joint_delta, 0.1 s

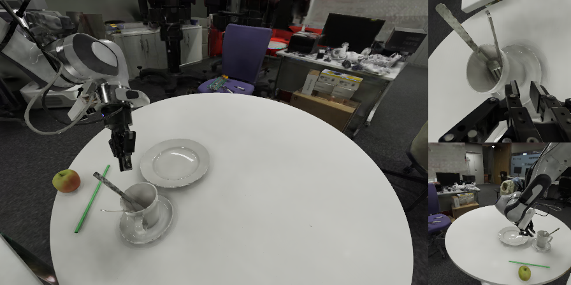R joints 28 23 -19 -122 -20 106 29, 420 -31 141, -48 -51 -71, -1 81 -58, 21. Camera 238 -402 511, 68 37 -63, 50 -87 3

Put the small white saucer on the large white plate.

R582547496478417548736501
